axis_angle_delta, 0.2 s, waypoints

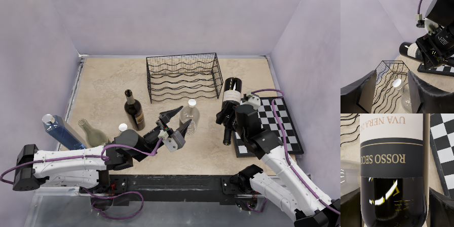R 244 -219 181, 82 6 -57, -17 -92 -34, 73. L 155 -28 364, 55 -81 20, -64 -57 -53, 46. Camera -161 16 949, 48 0 -88, 0 -100 0

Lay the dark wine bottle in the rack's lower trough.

right position: 2.7 1.1 0.1; rotation: -0.46 -0.81 0.36 9.9; gripper: 3.3
left position: 0.8 3.1 -6.0; rotation: 0.66 0.73 0.16 16.1; gripper: 5.2
